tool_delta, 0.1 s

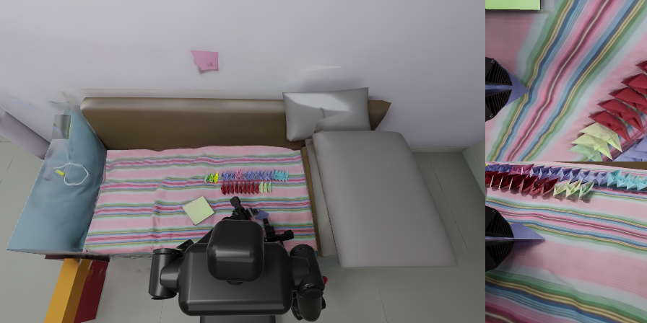R 161 1458 333, -15 60 79, 19 80 -57, 2. L 100 1433 375, 44 83 33, 73 -55 41, 4. Camera 1489, 1 89 46, 100 -1 0

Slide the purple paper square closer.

R500500499500500500518 L502499500501501502499
